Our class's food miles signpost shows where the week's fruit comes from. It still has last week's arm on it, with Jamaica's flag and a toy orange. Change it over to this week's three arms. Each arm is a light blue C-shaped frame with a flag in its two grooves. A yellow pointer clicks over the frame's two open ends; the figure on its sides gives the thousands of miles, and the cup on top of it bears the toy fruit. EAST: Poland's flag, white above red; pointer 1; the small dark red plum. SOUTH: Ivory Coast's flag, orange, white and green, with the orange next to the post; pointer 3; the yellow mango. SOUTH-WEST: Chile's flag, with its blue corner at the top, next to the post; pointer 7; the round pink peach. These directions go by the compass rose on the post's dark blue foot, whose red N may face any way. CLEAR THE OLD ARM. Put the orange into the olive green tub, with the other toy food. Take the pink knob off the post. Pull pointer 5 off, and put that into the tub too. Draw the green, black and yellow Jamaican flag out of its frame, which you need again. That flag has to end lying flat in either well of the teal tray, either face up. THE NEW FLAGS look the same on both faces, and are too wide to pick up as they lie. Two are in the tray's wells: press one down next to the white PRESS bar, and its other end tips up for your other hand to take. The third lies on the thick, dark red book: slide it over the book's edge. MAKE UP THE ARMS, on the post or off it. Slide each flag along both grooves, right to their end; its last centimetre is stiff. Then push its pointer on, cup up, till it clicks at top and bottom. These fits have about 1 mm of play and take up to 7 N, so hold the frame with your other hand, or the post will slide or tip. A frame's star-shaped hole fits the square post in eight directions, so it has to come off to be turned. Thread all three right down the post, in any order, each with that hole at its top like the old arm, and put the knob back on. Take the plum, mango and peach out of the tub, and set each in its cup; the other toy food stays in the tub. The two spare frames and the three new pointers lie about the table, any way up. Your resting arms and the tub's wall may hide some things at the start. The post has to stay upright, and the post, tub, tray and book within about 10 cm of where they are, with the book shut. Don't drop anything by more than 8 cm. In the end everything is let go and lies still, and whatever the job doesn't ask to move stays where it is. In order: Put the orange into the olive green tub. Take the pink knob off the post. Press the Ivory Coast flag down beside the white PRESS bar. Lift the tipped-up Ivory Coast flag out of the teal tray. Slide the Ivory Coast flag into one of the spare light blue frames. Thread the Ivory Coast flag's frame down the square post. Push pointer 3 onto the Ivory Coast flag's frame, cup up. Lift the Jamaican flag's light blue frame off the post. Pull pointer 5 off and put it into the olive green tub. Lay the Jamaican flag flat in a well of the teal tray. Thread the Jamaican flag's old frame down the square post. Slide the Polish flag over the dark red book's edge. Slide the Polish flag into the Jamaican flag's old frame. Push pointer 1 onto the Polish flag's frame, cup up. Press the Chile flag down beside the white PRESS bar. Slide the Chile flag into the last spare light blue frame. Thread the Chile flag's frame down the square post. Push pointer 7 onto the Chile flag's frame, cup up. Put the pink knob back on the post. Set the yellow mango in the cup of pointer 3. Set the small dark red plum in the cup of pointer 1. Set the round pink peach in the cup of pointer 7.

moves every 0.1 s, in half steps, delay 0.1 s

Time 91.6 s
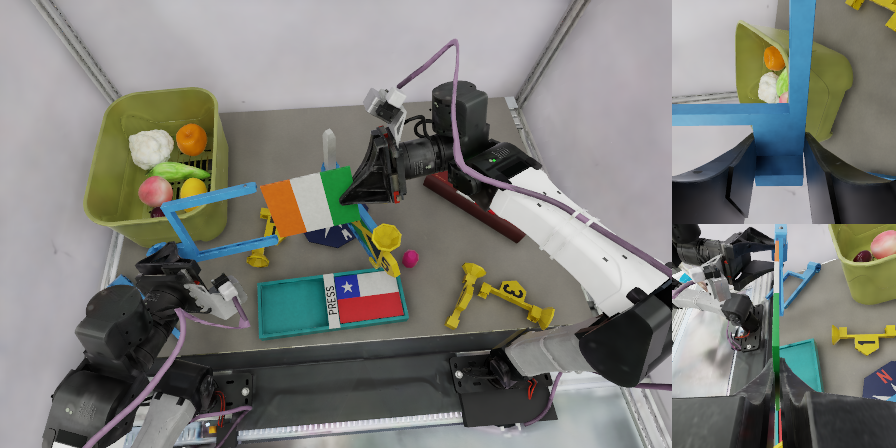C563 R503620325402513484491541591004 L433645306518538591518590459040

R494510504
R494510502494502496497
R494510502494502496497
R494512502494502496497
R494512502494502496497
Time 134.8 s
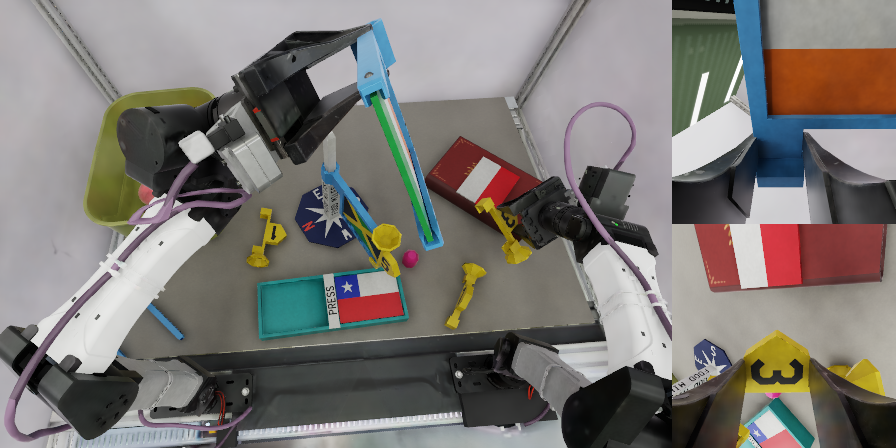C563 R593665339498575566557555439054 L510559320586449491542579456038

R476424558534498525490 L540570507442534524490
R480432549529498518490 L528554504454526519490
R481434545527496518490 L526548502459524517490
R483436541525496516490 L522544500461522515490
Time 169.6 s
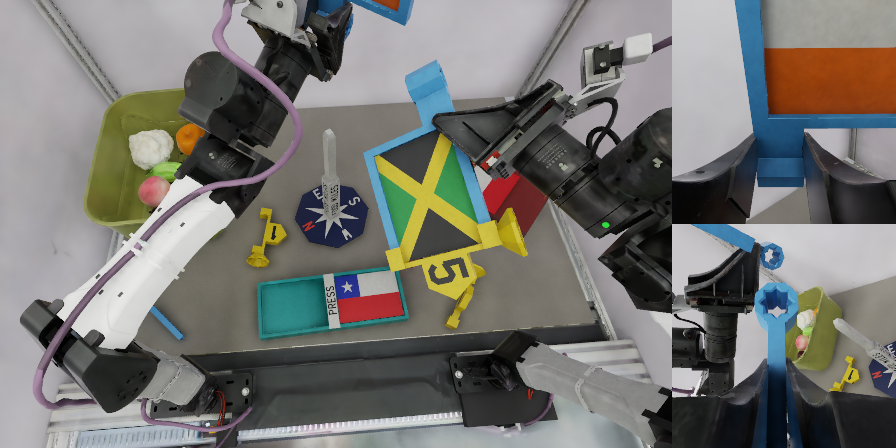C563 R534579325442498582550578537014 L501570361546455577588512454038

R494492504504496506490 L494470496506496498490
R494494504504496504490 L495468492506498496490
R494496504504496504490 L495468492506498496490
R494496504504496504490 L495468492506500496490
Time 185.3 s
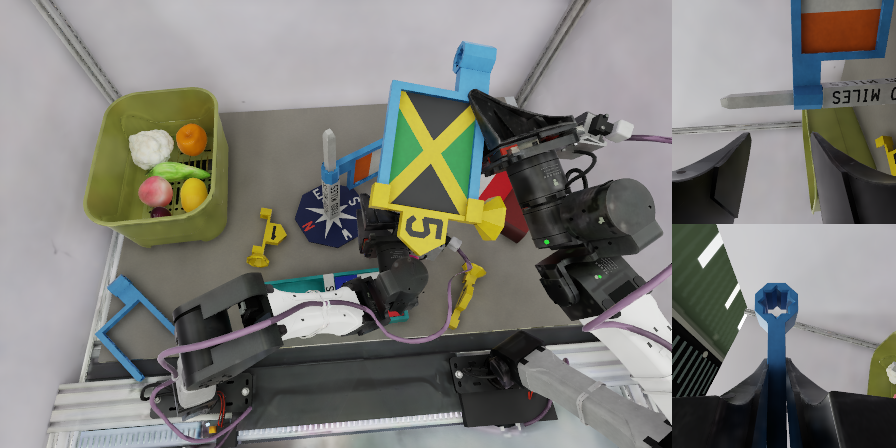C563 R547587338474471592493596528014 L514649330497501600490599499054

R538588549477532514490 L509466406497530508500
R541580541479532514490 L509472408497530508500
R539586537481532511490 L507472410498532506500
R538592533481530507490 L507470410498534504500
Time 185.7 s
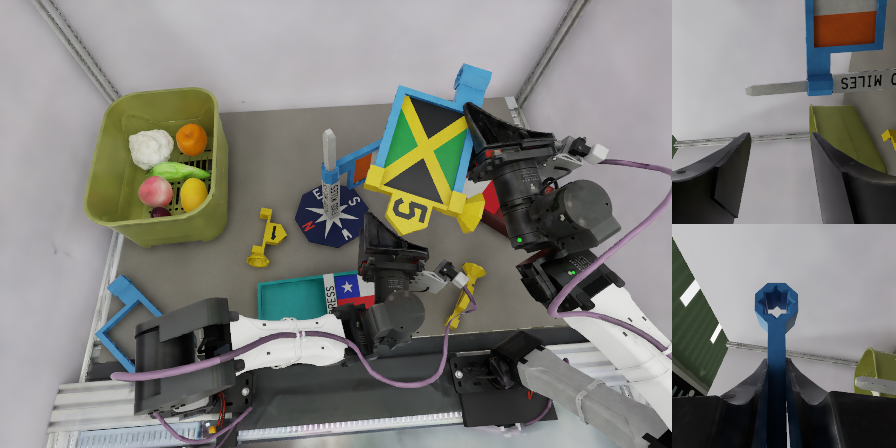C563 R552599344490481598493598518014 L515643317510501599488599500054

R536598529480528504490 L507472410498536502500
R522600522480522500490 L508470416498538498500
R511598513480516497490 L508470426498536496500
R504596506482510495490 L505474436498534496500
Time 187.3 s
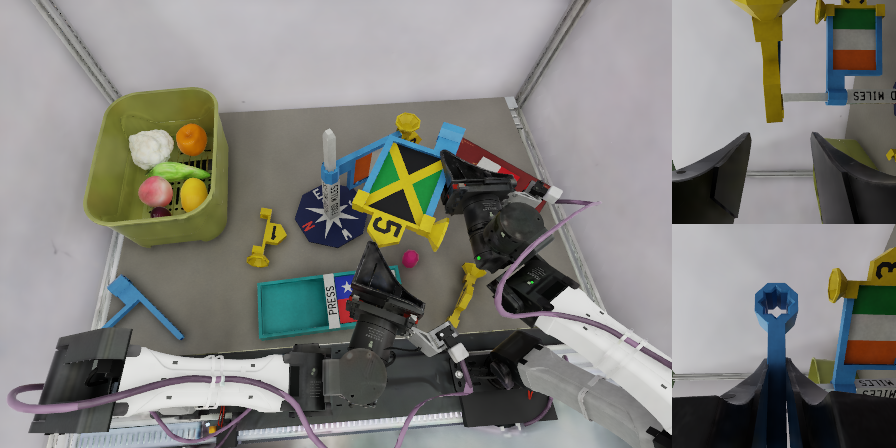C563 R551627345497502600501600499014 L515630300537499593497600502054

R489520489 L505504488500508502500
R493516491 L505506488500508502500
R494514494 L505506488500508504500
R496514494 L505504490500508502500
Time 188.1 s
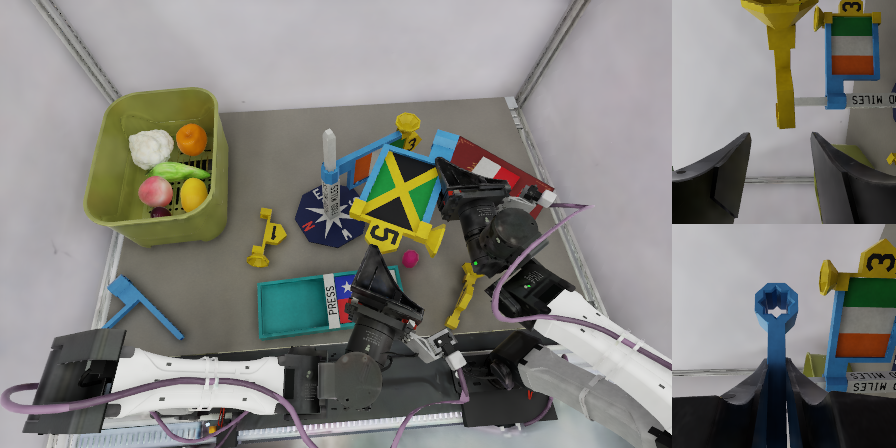C563 R549630344495503600501600497014 L515630299541499591497600502054

R502496500
hold
hold
hold
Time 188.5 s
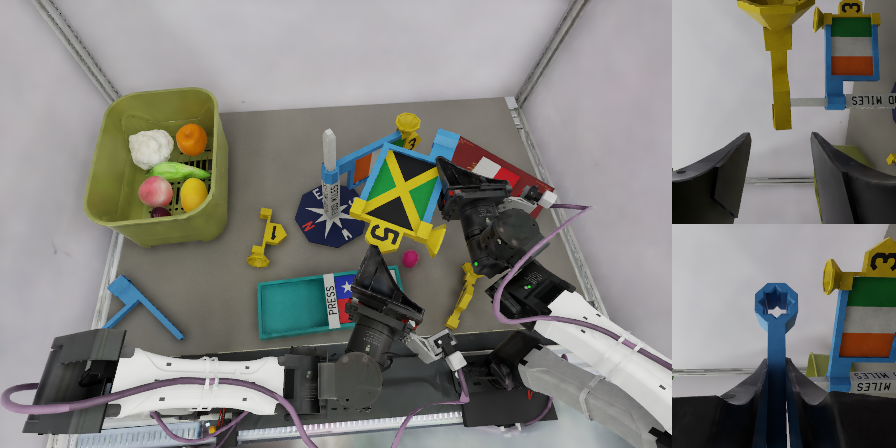C563 R549629344495502600500600498014 L515631299541499591497600502054

hold
L505500514502498500486
L512500529502498500486
L512500527502498500490
L515500535
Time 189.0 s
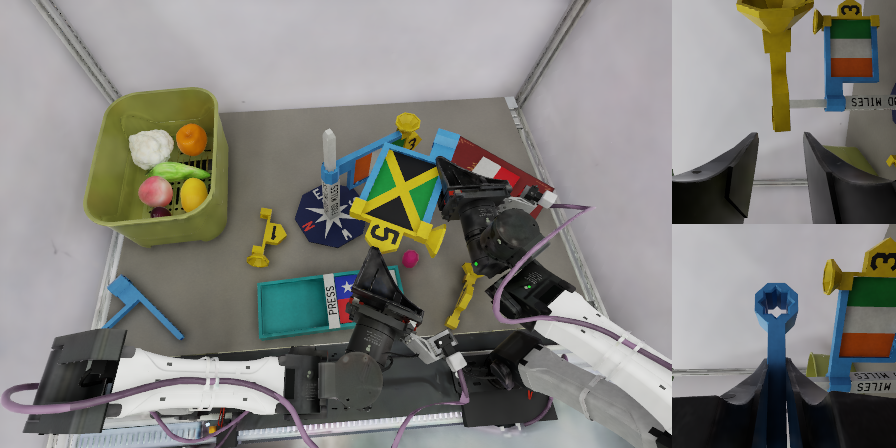C563 R549629344495502600500600498014 L516631299542500591496600502040

L515492535504498496500
L515486537504500494500
L512482529505498492500
L512480525505500492500
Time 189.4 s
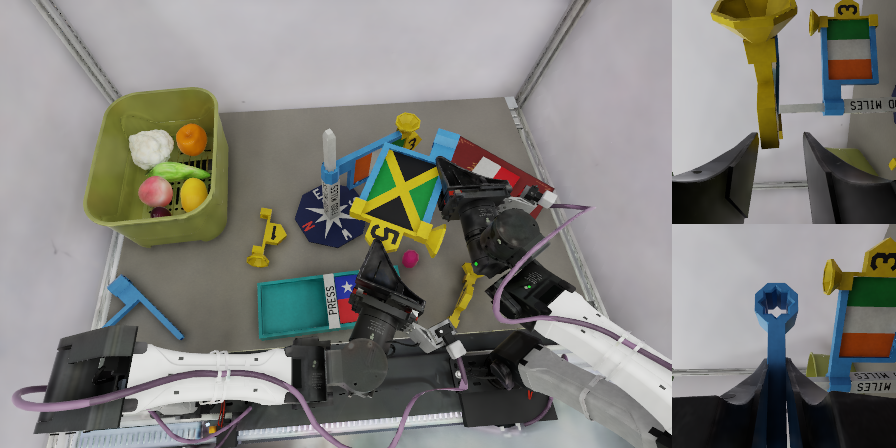C563 R549629344495502600500600498014 L517633304542500591494600503040

L512478525505498492500
L514480529505498492500
L514478531505498492500
L514474529505498492500
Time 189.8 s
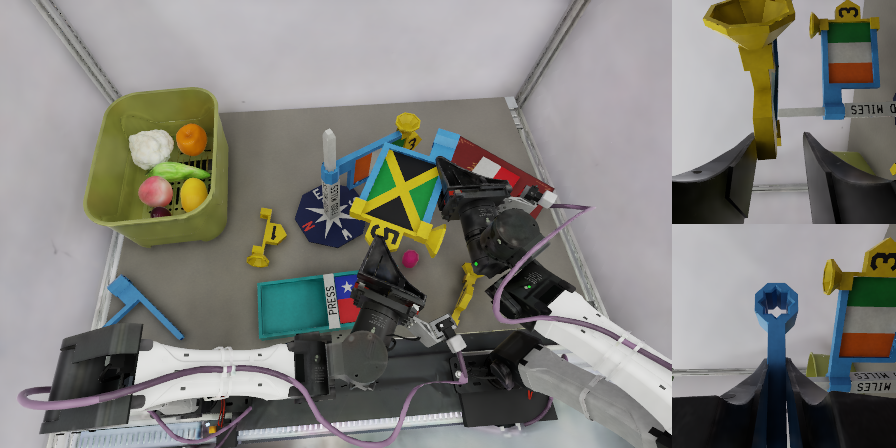C563 R549629344495502600500600498014 L518634306542500591494600503040

L512470525505498492500
L511470519503498490500
L509472515503498492500
L507474515503496492500
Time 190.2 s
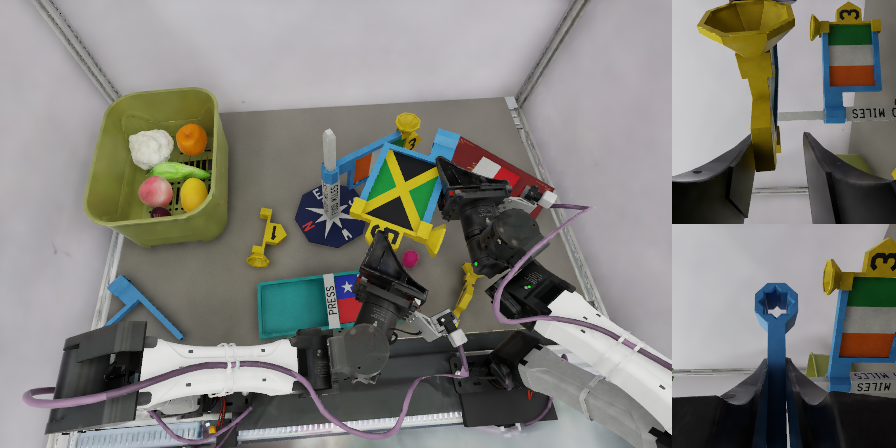C563 R549629344495502600500600498014 L519634307543499590495600503040

L507476515503496492500
L505476514503496492500
L503480512502496494500
L502486506
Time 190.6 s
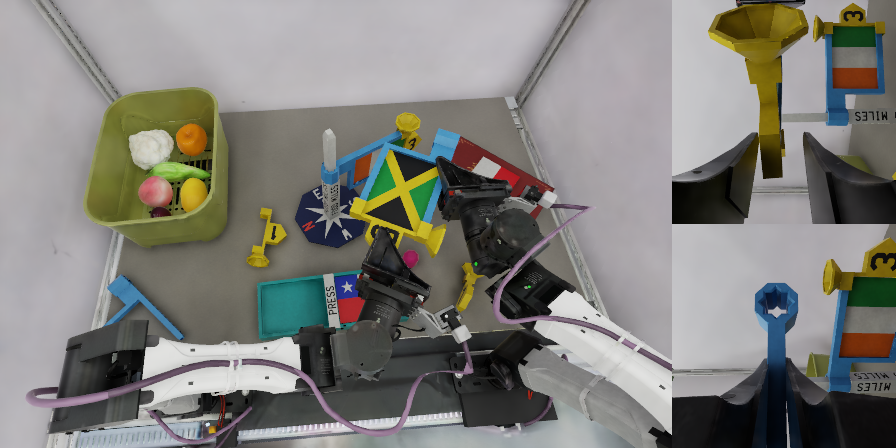C563 R549629344495502600500600498014 L519632308542498591497600504040

L502492502
hold
hold
hold
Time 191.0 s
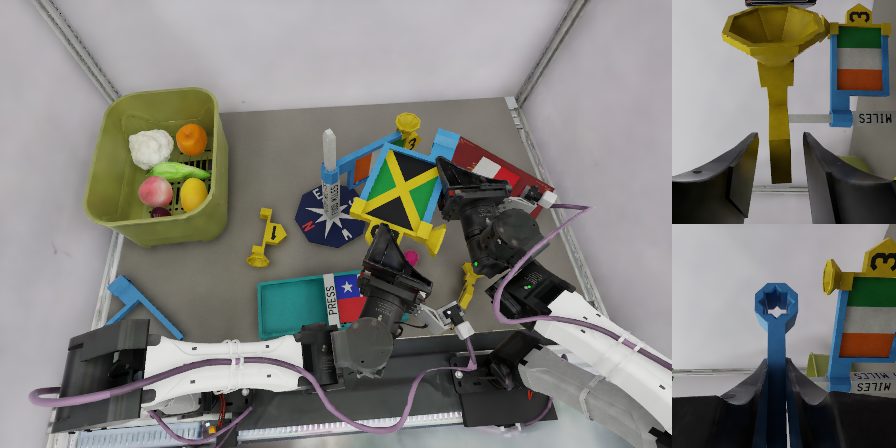C563 R549629344495502600500600498014 L520631309541497591498600504040

L498500500500500500460
L498500500500500500460
L498500500500500500474
L498500500500500500487
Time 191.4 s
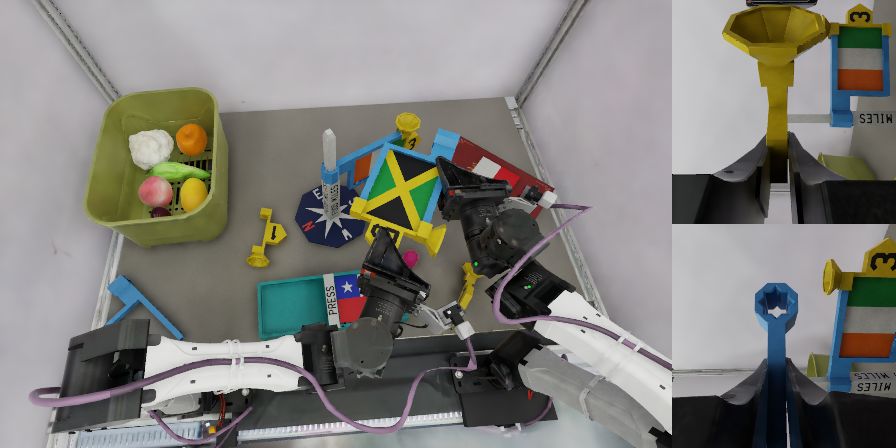C563 R549629344495502600500600498014 L520631309541497591498600504014

L498500500500500500487
L498500500500500500487
R510502503500504498490 L498500496
R519504507500510498490 L499500490498500502490
R523504508498512498490 L497500484
R525504510498514500490 L493500481496500502490
R525504510498512500490 L490500475
R523502508500512498490 L486500467
R521502508500510498490 L483498459
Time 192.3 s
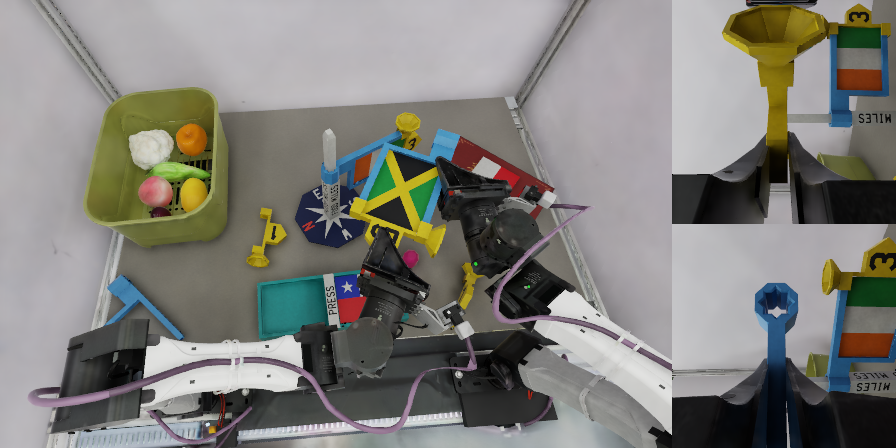C563 R549629344495502600500600498014 L520631308541498591498600504014

R522502506500510500490 L480500452
R520502505500510500490 L478500452
R518504505498510498490 L475504456
R508502501498504498490 L474508468
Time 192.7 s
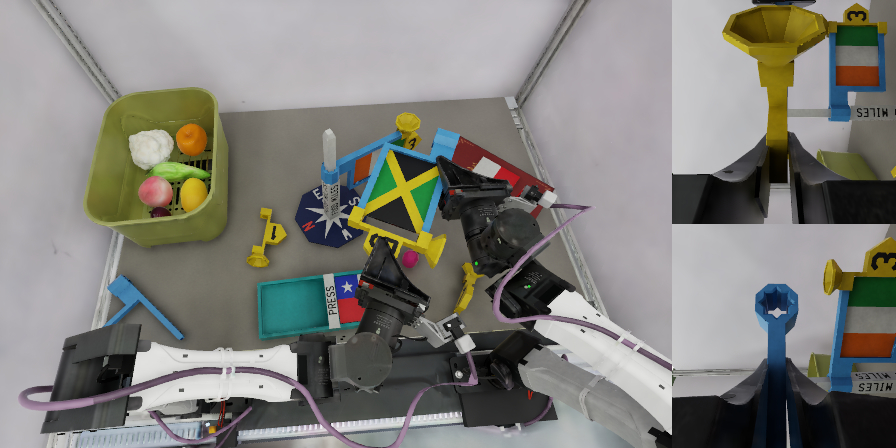C563 R550629344496502600499600498014 L519629303542498591498600503014

R500502498500500498490 L474514474
R496502498 L476516474498498506490
R492502495500496498490 L478514472
R494502498 L478512474
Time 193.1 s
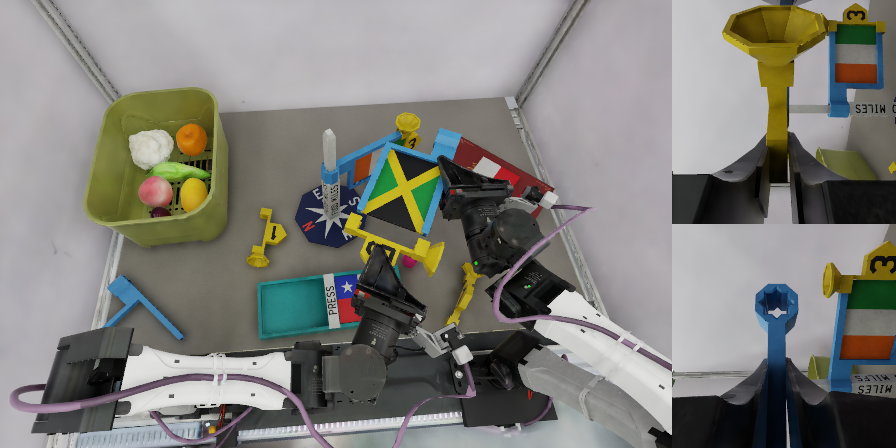C563 R550629344496502600499600498014 L517629300542498591499600503014

R494502498 L481514483
R496502498 L483518489498498506490
R496502498 L487518491498498506490
R496502498 L487518491498500506490
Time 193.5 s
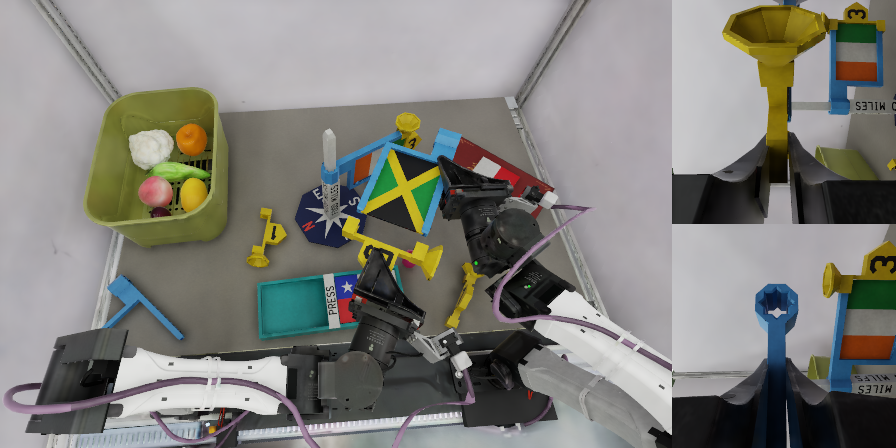C563 R550629344496502600499600498014 L516628299542498591499600503014

R496502498 L487518489
R496502498 L489516491
L494510494
L498504498
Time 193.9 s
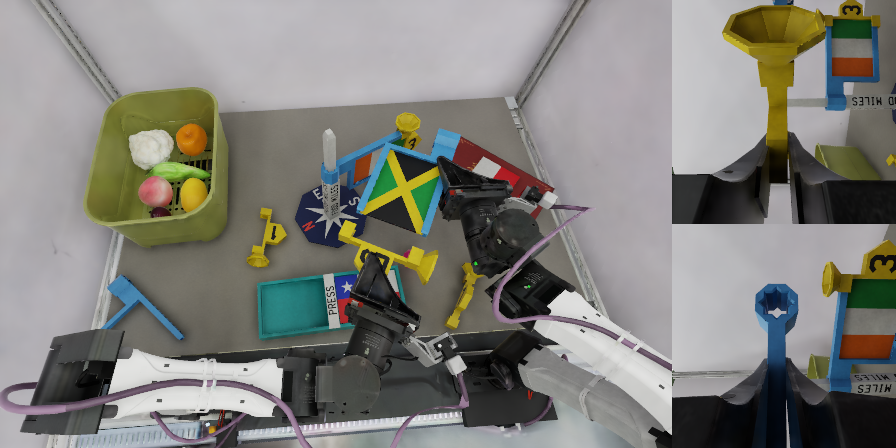C563 R550629344496502600500600498014 L515630298542499591497600502014

hold
hold
hold
hold
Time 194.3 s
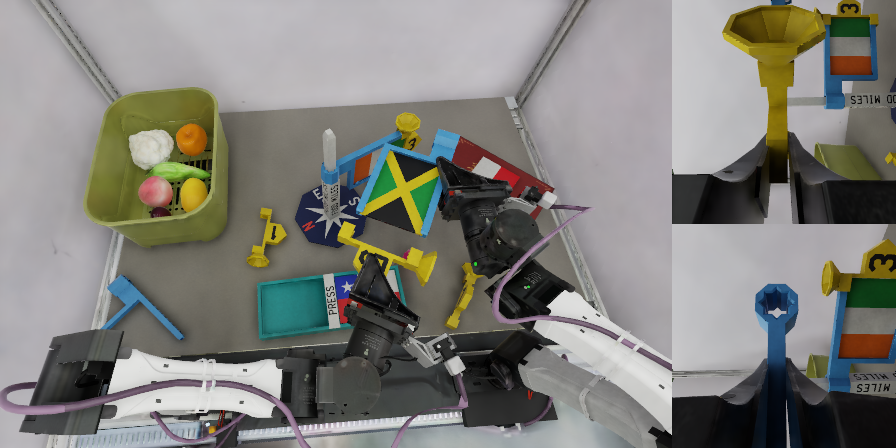C563 R550629344496502600500600498014 L515631297542500591497600502014

hold
hold
L495522510499496512490
L491544517498494524490
L475562536498486532490
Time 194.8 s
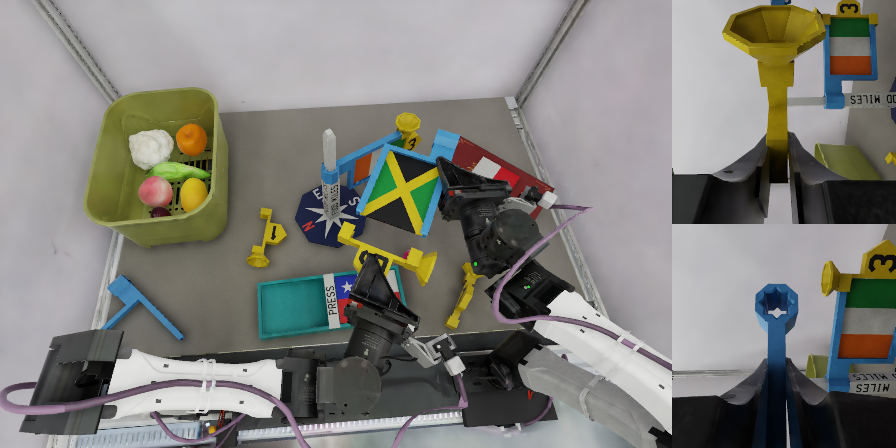C563 R550629344496502600501600498014 L515632297542501591494600502014

L460572551495480538490
L458566555495478534490
L449560560496474530490
L443554560494472528490
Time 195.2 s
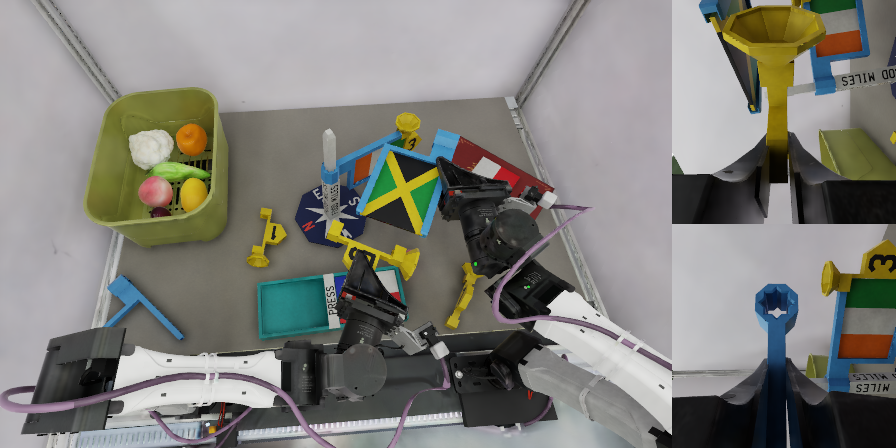C563 R550629344496502600501600498014 L510639303535507593481598499014

L439552562494470526490
L431546563494466524490
L427542563494466522490
L423540562495464520490
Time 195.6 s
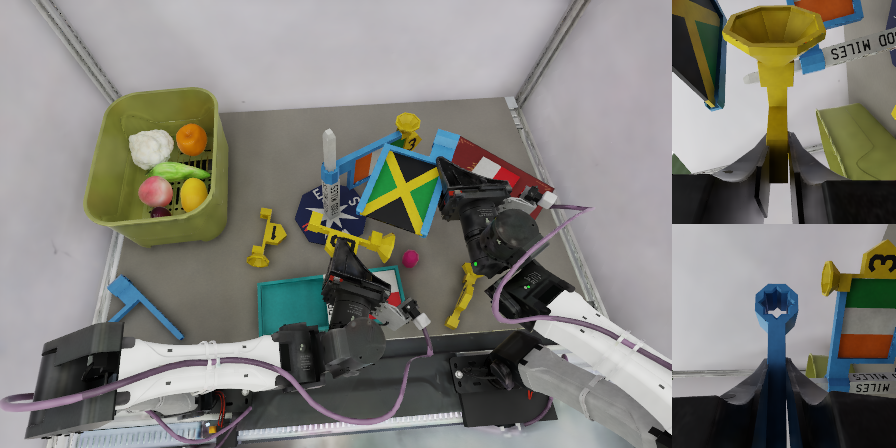C563 R550629344496502600501600498014 L500645312520513597472596493014

L417534562495462516490
L413530560495462512490
L411528558495462510490
L408524555496462506490
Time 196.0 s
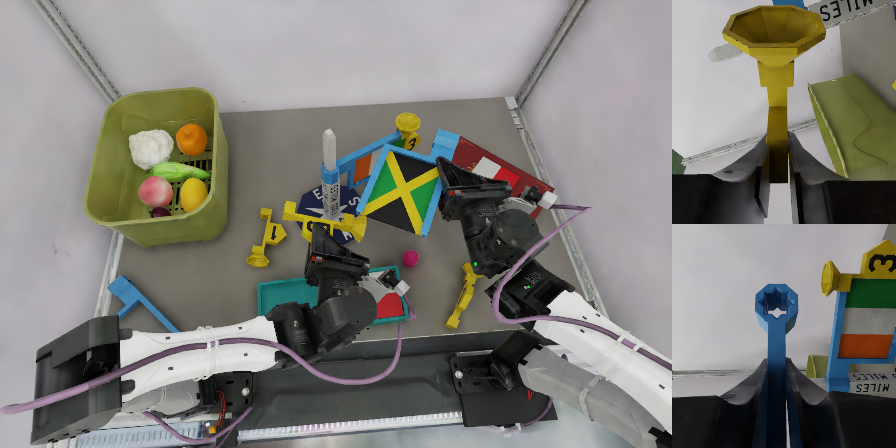C563 R550629344496502600501600498014 L490647320504516599470594486014

L408518551496462502490
L408514547496462498490
L408508547499462490490
L408500547501462484490
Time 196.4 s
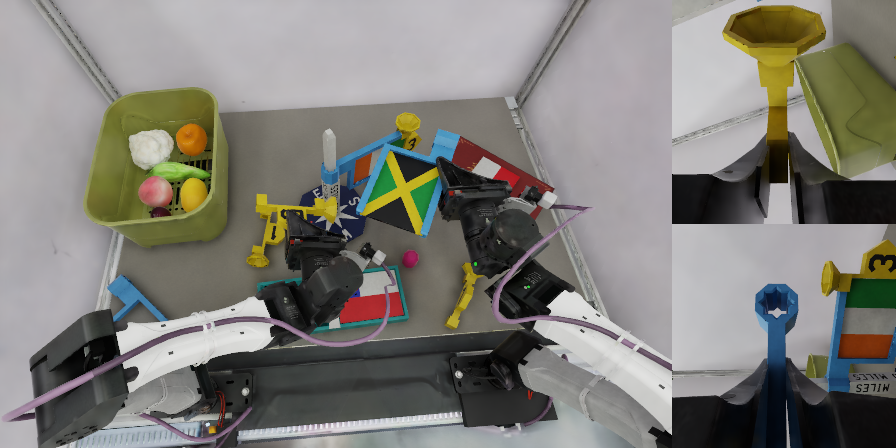C563 R550629344496502600501600498014 L476650329485519597474594478014

L420494544501466482490
L422486546506466474490
L428478549509468467490
L447474542510476469490
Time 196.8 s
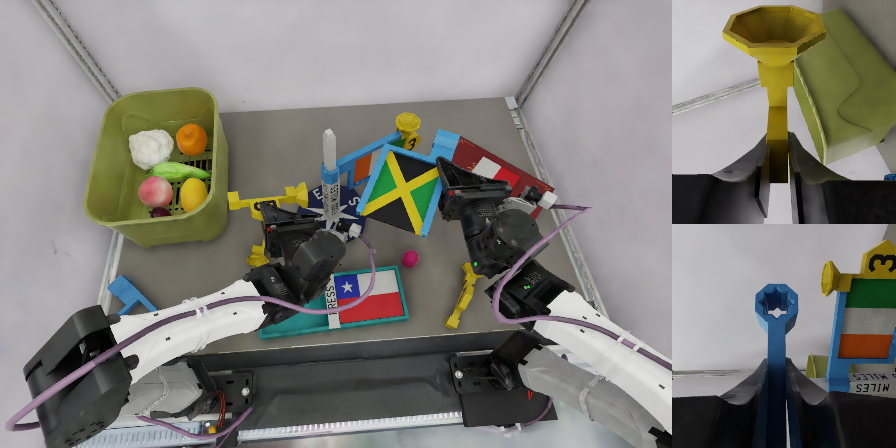C563 R550629344496502600501600498014 L463651335469520593486596474014

L453474545513478463490
L452474547513480459490
L450470552518478451490
L445466558520478447490
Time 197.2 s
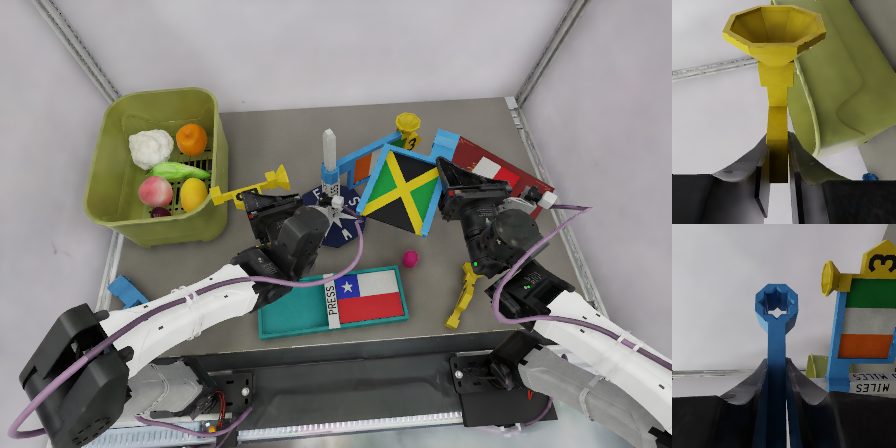C563 R550629344496502600501600498014 L457650340463521590502597478014

L454468557522480448490
L458470557524484448490
L462472557524486446490
L463474559524488446490
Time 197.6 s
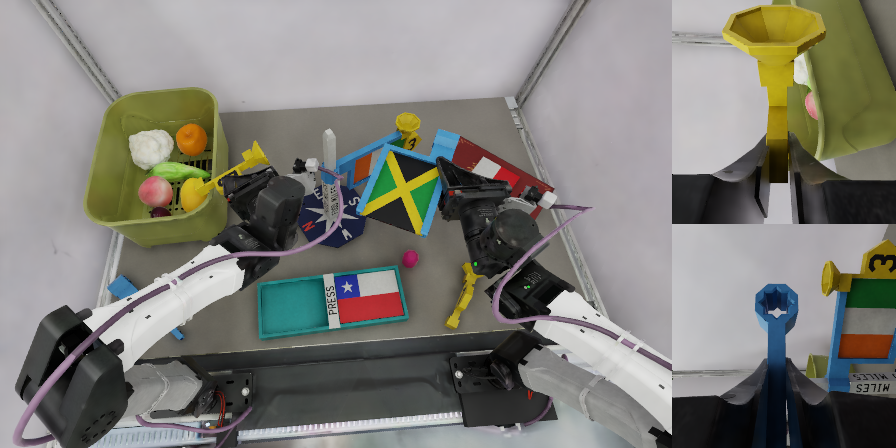C563 R550629344496502600500600498014 L448647347457522587530595490014

L467474562526488444490
L469476562526488444490
L469484564524490446490
L467490566522490446490
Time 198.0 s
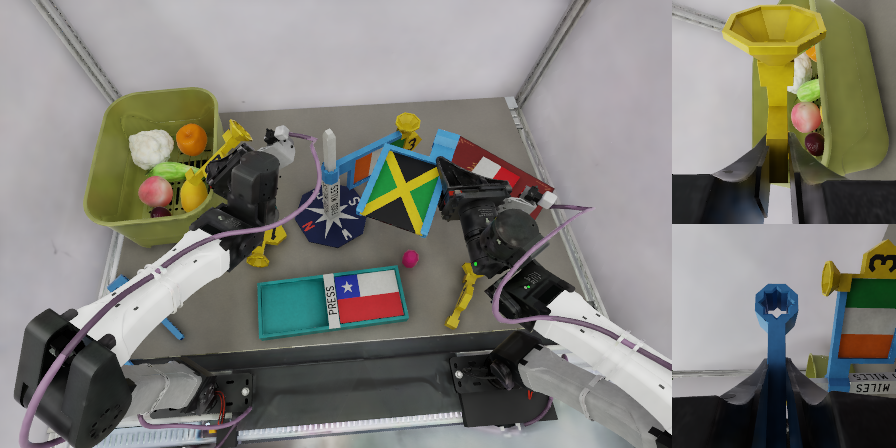C563 R550629344496502600500600498014 L443643354456523587550586503014

L465494568522490446490
L465496568522490444490
L465500568522490444490
L463504567520490443490
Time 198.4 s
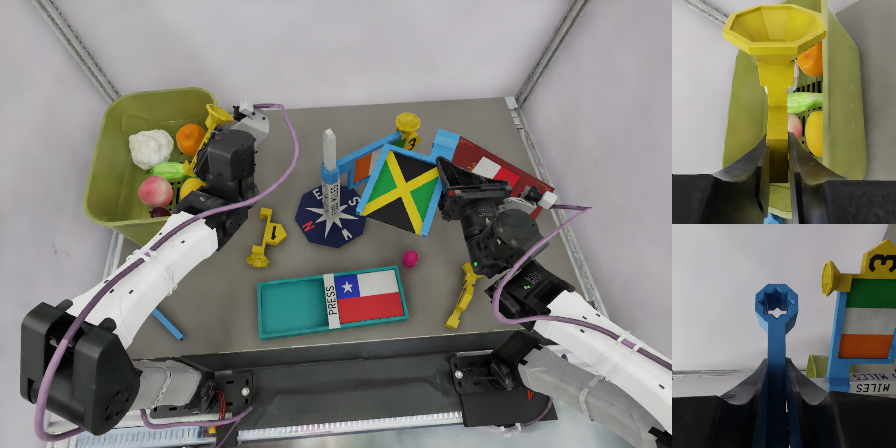C563 R550629344496502600500600498014 L435644362456526586571568516014

L461508569520490443490
L461510567518492441490
L461516565518492441490
L461518565516492441490
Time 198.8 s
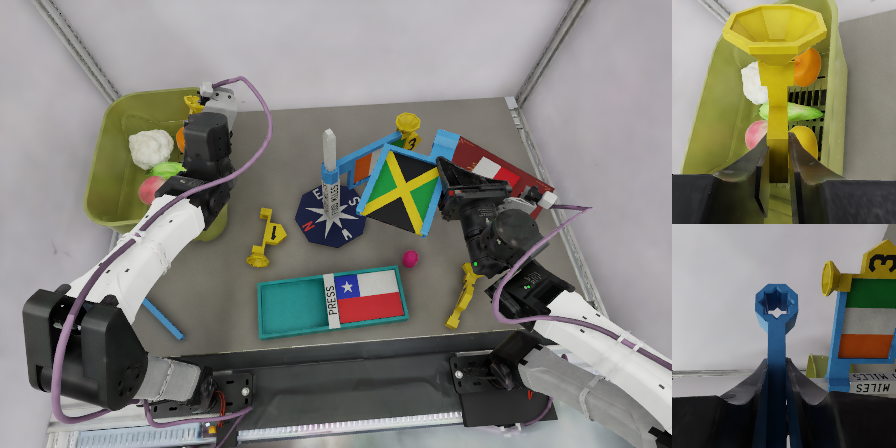C563 R550629344496502600500600498014 L428647370457531584584547526014

L465522564514492441490
L465524562512492441490
L470526558512492441490
L470528556510492441490
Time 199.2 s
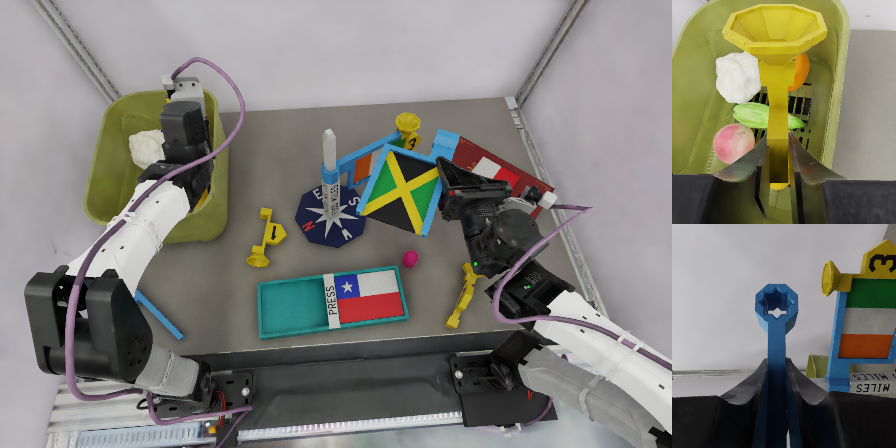C563 R550629344496502600500600498014 L423651376460538583591525533014

L474528552508492440490
L476530550508492440490
L480530547507492440490
L485530545505492440490
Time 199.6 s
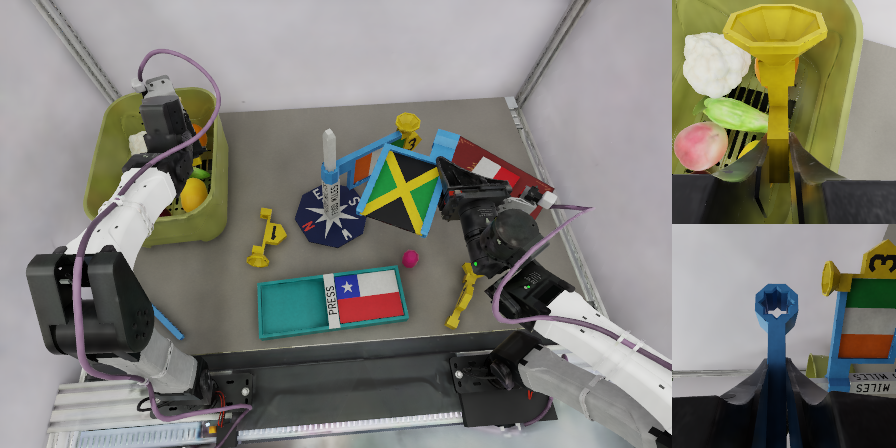C563 R550629344496502600500600498014 L417658382467548581592497540014

L487530543503492440490
L489528539503492440490
L494516532503496456490
L494514528503496462490
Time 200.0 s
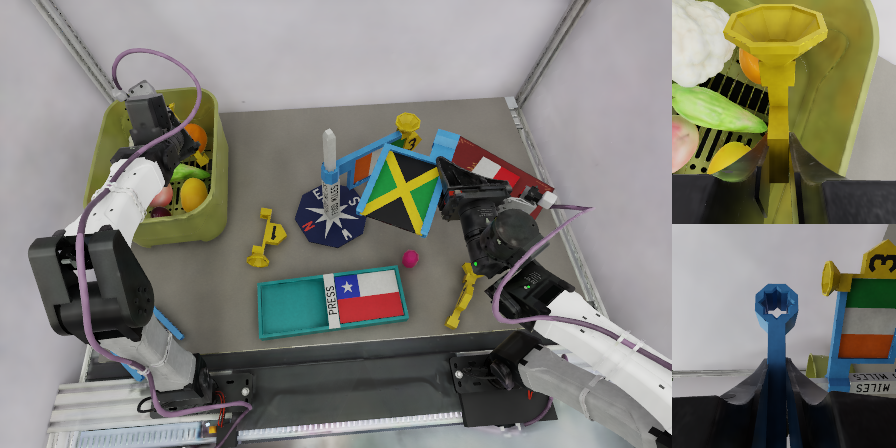C563 R550629344496502600500600498014 L415663385475556579586476545014

L494508528503496466490
L490504529504496468490
L486502527504496476490
L484502523503496480490
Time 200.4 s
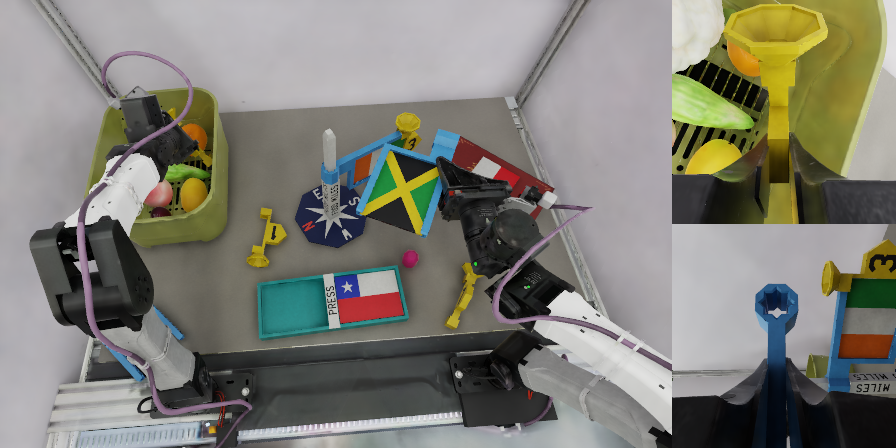C563 R550629344496502600500600498014 L415667387482561577579463548014

L486500523503498482490
L484500525503498480490
L482498523503498486490
L480498523503498488490
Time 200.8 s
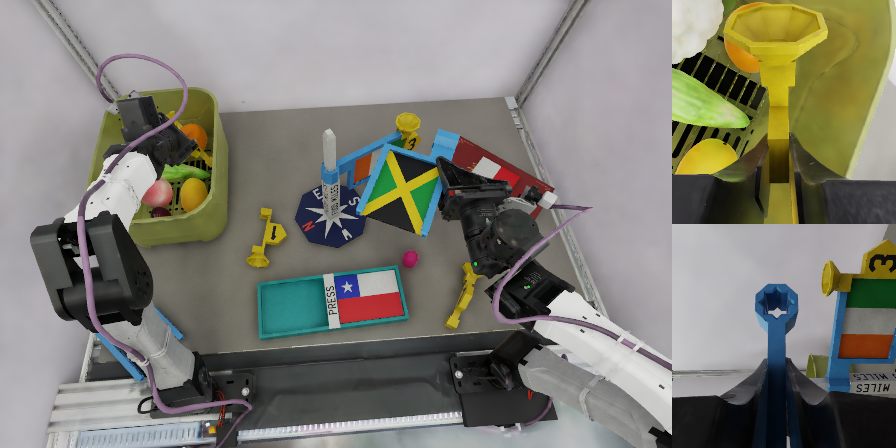C563 R550629344496502600500600498014 L415668388485563576576458550014

L482498521505498490490
L484494521505500492490
L482492521506500494490
L485490519506500496490
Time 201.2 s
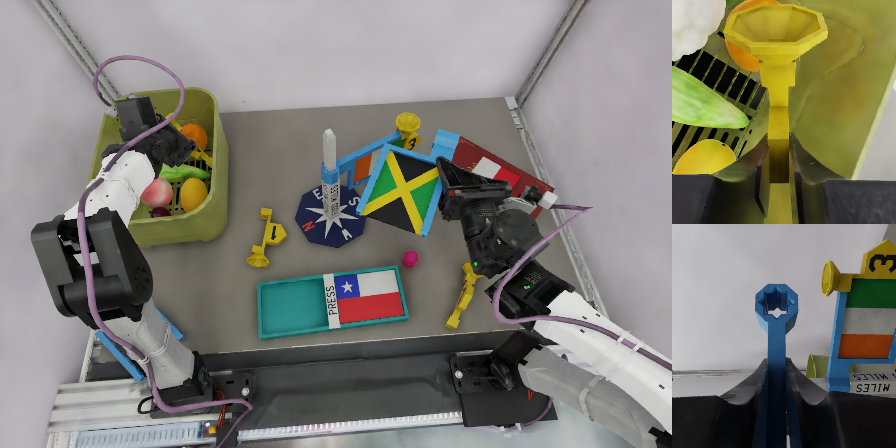C563 R550629344496502600500600498014 L414670388487565575573455551014

L485488519506500498490
L485486519506500498490
L485486519506502498490
L485488517
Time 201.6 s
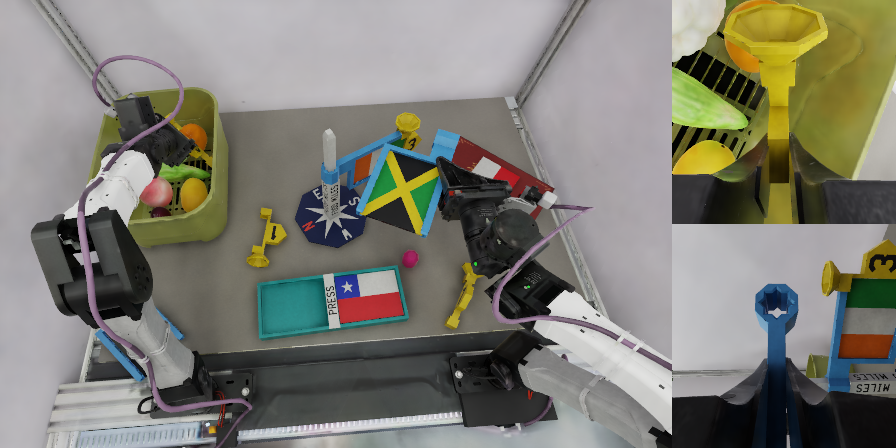C563 R550629344496502600500600498014 L414669389487564576573454551014

L489494511
L498498506
L504498504
L504496502
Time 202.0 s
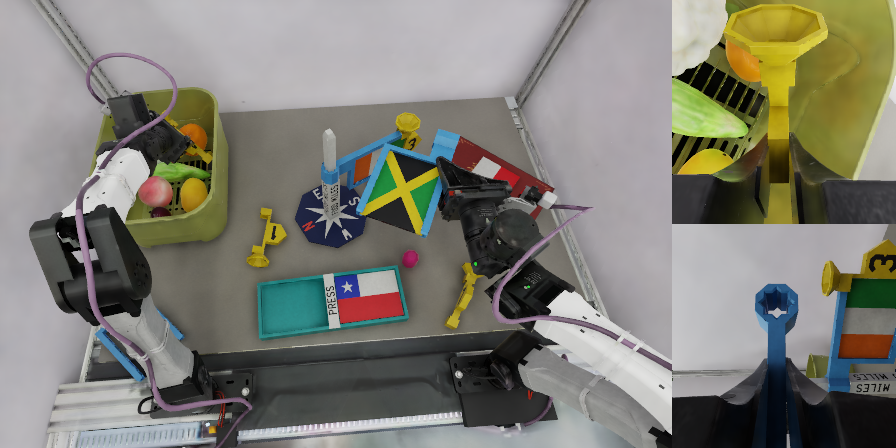C563 R550629344496502600500600498014 L412669390488564576572453551014

L502496502
L500496502
L500496502
L500496502
L500496502
L498496502
L498496502
L498496502
L499510510
L499524518
L498538524
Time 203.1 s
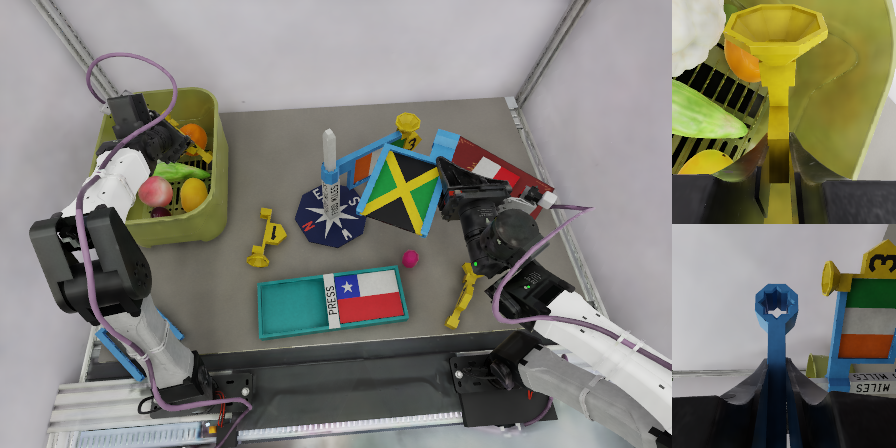C563 R550629344496502600500600498014 L412669391488563577573453550014

L496550526
L496548522
L496536522
L497524520
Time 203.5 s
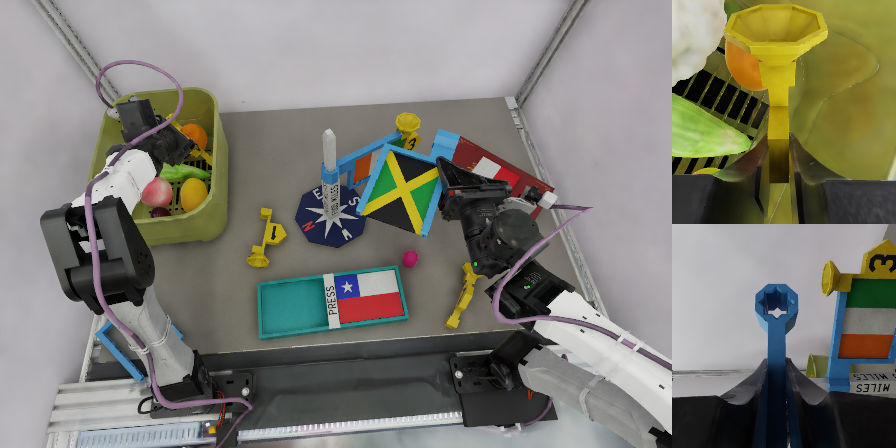C563 R550629344496502600500600498014 L411677394488564576572453551014

L497512516
L499512514
L499514512
L499518512
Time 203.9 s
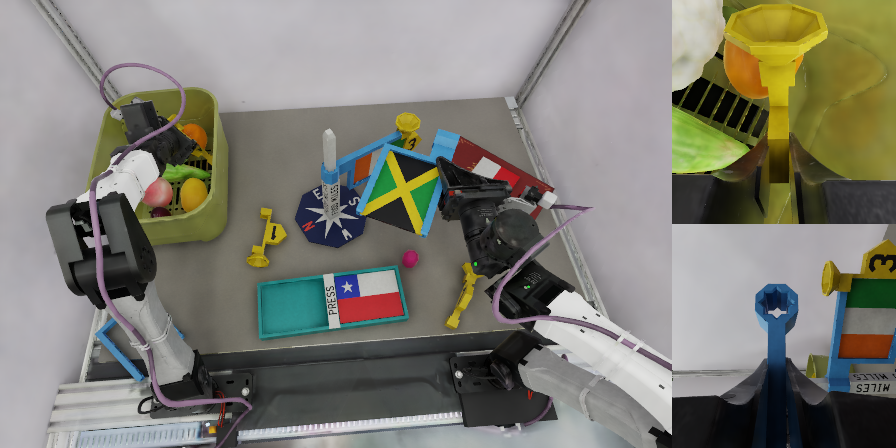C563 R550629344496502600500600498014 L411678396488563577573453550014

L499522510
L501522510
L501518508
L502510506
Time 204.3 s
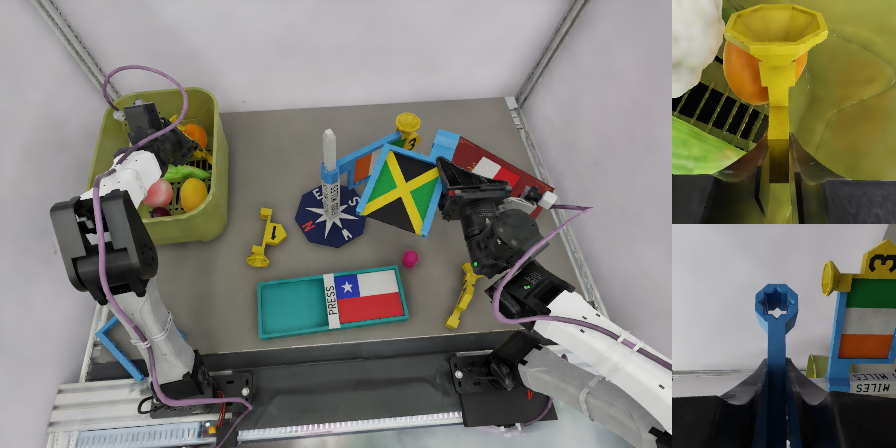C563 R550629344496502600500600498014 L411681397488563577573453550014

L502506504
L502504502
L502504502
L502506500
